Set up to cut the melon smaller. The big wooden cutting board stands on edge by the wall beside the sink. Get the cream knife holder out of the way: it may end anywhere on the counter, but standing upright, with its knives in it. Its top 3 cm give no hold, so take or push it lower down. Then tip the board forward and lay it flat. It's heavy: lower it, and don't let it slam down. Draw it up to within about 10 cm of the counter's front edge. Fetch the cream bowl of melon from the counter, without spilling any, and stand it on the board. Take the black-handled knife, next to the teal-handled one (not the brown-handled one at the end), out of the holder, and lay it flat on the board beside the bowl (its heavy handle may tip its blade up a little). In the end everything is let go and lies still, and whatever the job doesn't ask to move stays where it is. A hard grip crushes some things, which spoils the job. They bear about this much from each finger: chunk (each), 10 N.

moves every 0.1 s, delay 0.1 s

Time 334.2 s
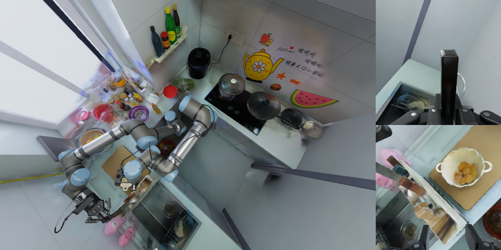C574 R405698206463586466485530594050 L380683156572522434446459427017

L495493505
L494494506500500501490
L493494507499499502490
L493494507
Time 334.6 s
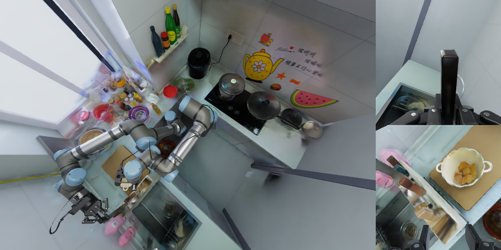C574 R405698206463586466485530594050 L379679158572522434446459427017

L492494507499499502490
L492494509499499503490
L492494509498499503490
L492495508497498505490
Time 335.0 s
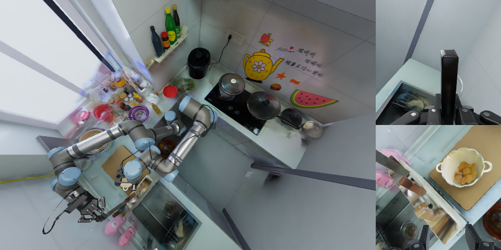C574 R405698206463586466485530594050 L376676161572524435449455427017

L491494509496498507490
L492493508496498508490
L496497505498499504490
L499497501
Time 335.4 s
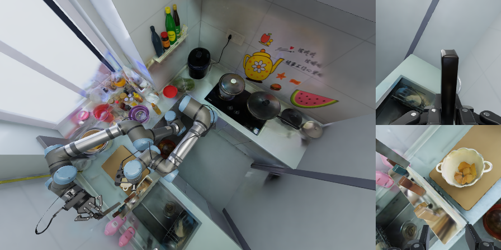C574 R405698206463586466485530594050 L374675163572526436454449428017

hold
hold
hold
hold
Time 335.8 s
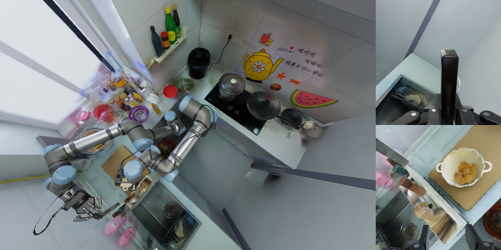C574 R405698206463586466485530594050 L374674163572526436454448428017

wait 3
L499501501499500502490
L497503503495499506490
L495507507491497513490
L494509511486495520490
L493512515483493526490
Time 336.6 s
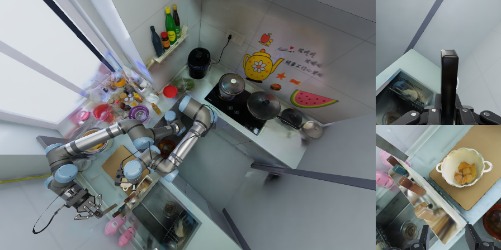C574 R405698206463586466485530594050 L372676165571528435462438431017

L492514517481492530490
L491518520480491533490
L492521521480491535490
L494521523480490536490
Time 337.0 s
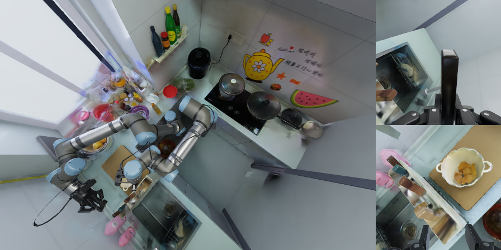C574 R405698206463586466485530594050 L368683171565538434496415448017

L495521523481490536490
L496521523483490534490
L498520521486491530490
L499517518489492526490
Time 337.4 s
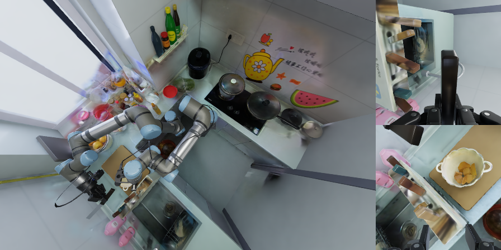C574 R405698206463586466485530594050 L366691179555548431540413471017

L500513514492494520490
L500508509495496513490
L501503504498498505490
hold
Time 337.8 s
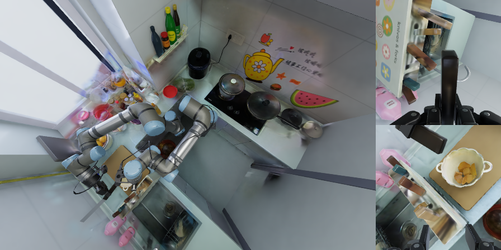C574 R405698206463586466485530594050 L366696184548552430560422483017

hold
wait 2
R499500500501499500500
R495500498502496503500
R490499496504493507500
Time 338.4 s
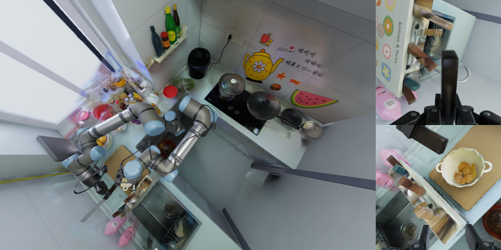C574 R405698206463586466484530594050 L366696184548552430561422484017

R484499495506489512500
R481499493508486515500
R478497491510484518500
R476497491512483519500
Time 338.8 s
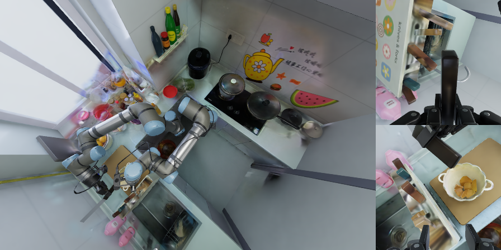C574 R399697204454583467467519592050 L366696184548552430561422484017

R475496491514482520500
R474494491515481521500
R475493491517482522500
R476492492518483521500
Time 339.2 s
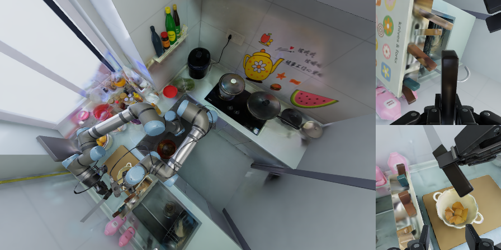C574 R390696200441574468445492583050 L366696184548552430561422484017

R478493493518485520500
R480492494517486518500
R483493495516488517500
R486495496515490514500
